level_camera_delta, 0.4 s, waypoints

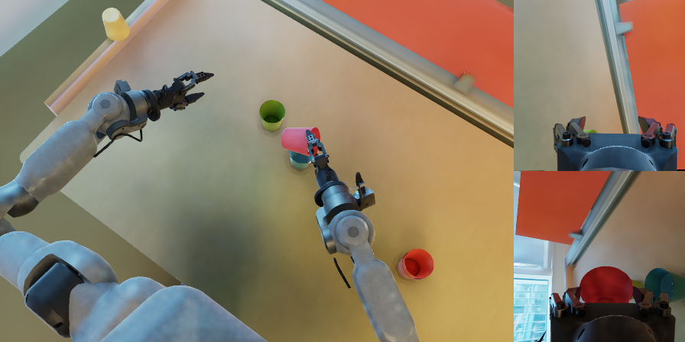R 137 1097 458, -19 45 87, 28 87 -39, 75. L -135 1107 630, 71 45 54, 40 -89 22, 80. Camera 1322, 0 94 33, 100 0 0

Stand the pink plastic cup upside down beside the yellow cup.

R446498558508504524483 L555489455493503475501
